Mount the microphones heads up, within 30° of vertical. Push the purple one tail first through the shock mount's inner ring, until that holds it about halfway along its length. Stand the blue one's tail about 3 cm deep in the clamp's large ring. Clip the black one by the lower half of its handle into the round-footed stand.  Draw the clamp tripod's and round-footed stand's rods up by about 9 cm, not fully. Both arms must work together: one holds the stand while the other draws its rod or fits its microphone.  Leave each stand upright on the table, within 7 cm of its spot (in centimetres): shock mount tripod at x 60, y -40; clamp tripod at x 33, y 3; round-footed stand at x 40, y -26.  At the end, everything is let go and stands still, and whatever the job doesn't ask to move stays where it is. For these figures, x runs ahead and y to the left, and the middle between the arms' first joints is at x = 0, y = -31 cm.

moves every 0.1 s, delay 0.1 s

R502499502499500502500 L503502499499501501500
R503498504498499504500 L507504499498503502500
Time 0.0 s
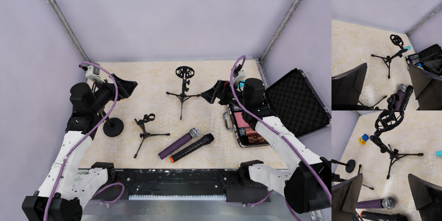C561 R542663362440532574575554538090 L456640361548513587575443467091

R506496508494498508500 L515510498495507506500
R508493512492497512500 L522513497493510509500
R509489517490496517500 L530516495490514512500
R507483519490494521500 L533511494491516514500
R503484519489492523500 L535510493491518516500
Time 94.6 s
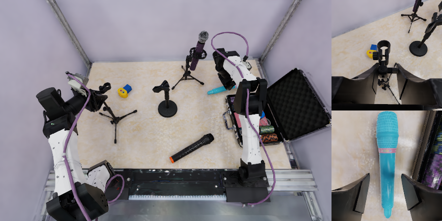C561 R585705405559579517527501404062 L427648354549526583586500449038

R508522500497500501500
R507524499496500501500
R505525499496500501500
R504522499496499501500
R503522498496500501500
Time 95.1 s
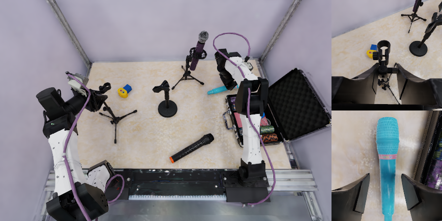C561 R587706406559578518527502404062 L427648354549526583586500449038

R502522497495500501500
R501521497495500501500
R501521497495500501500
R501521497496500501500
R501519497496500501500
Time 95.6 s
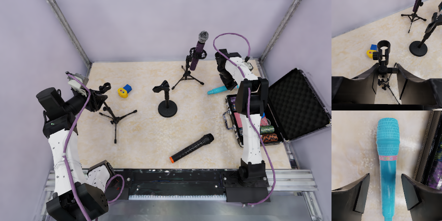C561 R588708406559578517527501404062 L427648354549526583586500449038

R500514498497500501500
R499509498
R498504499
R498500500
hold
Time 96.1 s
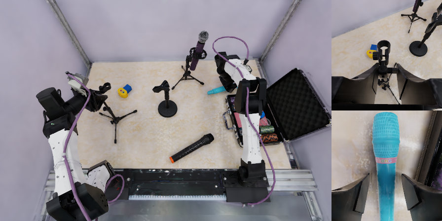C561 R588712405559579515527498404062 L427648354549526583586500449038

hold
hold
hold
R499498500
R499498500500500500475
R499498500500500500475
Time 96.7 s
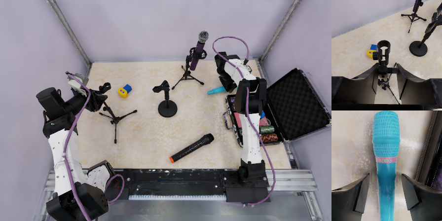C561 R588712405559580515527498404059 L427648354549526583586500449038

R499498500500500500479 L500502500
R500498500500500500495 L500503500
R500498500500500500492 L500503500
R500498500500500500495 L500504500
R500498500500500500490 L500505500
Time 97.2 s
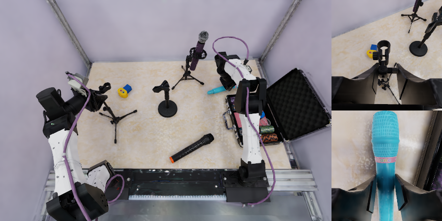C561 R588712405559580515527498404034 L427648354549526583586500449038

R499498500500500500490 L500505500
R499497501501500500467 L500505500
R499495501501500500468 L500505499
R500487502501500500468 L500505499
R500479501 L500505500
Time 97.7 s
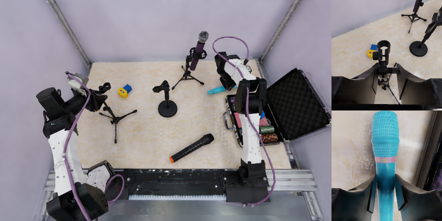C561 R588712405559580515527498404033 L427648354549526583586500449038

R497465502502499500490 L500505500
R494458500502498500490 L500505500
R494465497 L499505500
R489461497502496500490 L500505500
R483457497503494499490 L500504500
